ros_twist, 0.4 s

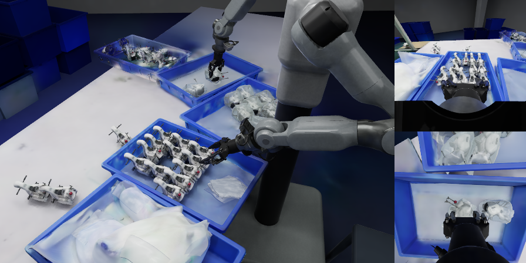R 427 -535 71, 12 -6 -99, 49 87 0, 63. L 286 223 150, 78 -11 -61, -15 -99 -1, 89. Camera 90 1039 923, 21 -76 -62, -96 -28 1

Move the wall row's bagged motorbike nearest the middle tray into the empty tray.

right_twist: {linear: {x: 0.000, y: 0.000, z: -0.044}, angular: {x: 0.00, y: 0.00, z: 0.00}}
right_gripper: {position: 0.022}
left_twist: {linear: {x: 0.000, y: 0.000, z: 0.000}, angular: {x: 0.00, y: 0.00, z: 0.00}}
left_gripper: {position: 0.089}
